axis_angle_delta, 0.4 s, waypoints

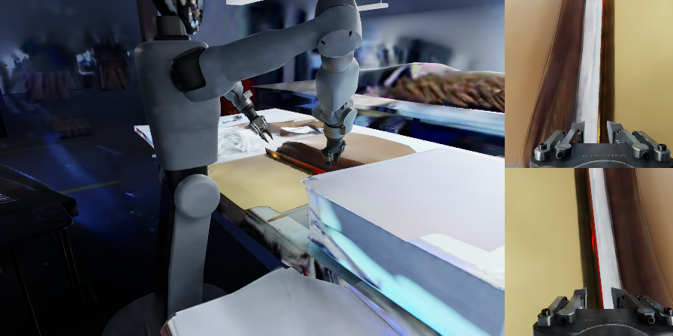R 528 -116 93, 37 43 -82, 91 2 42, 30. L 495 309 97, 42 -44 -79, -91 -15 -39, 28. Camera -261 -1042 515, 41 84 -34, 89 -45 -2

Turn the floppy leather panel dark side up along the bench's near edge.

right position: 2.5 2.0 -5.6; rotation: -0.77 -0.13 0.63 4.0; gripper: 2.8
left position: 1.6 0.2 -5.7; rotation: 0.98 -0.13 -0.13 8.1; gripper: 2.8
